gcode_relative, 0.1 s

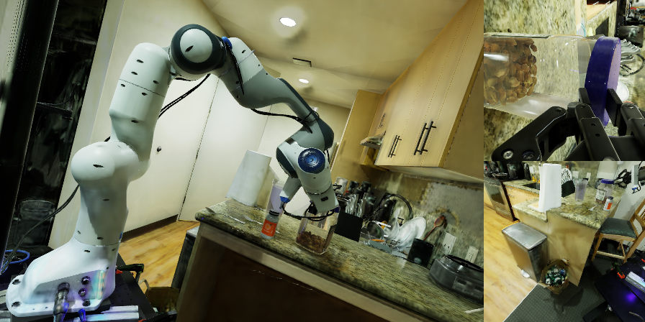R 661 -203 184, 87 26 -42, 40 11 91, 23. Camera -222 -663 330, 69 72 -8, 71 -64 29

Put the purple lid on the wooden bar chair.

G91 G1 X-0.2 Y-0.1 Z3.1 A0.0 B0.0 C0.0 S0.0
